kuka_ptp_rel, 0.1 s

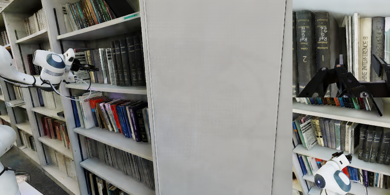R joints -45 -33 46 -133 -33 181 57, 621 116 556, 94 -17 -31, 17 98 -3, 52. Camera -129 -823 613, 78 58 -22, 58 -81 -9

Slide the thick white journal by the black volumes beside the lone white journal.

PTP_REL {A1 -0.04, A2 0.04, A3 0.00, A4 0.06, A5 -0.26, A6 0.01, A7 0.21}
GRIP(52.5)
